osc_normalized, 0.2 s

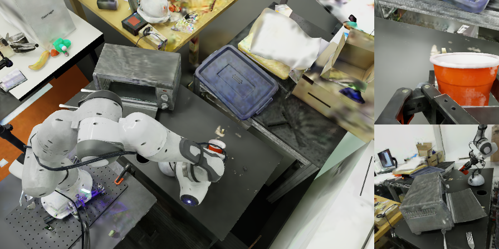R 515 -370 94, 83 24 -50, 29 -96 3, 68. Camera 58 -586 1299, 35 29 -89, 64 -77 0

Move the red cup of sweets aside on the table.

[0.101, 0.067, 0.000, 0.067, -0.144, 0.101, -0.51]
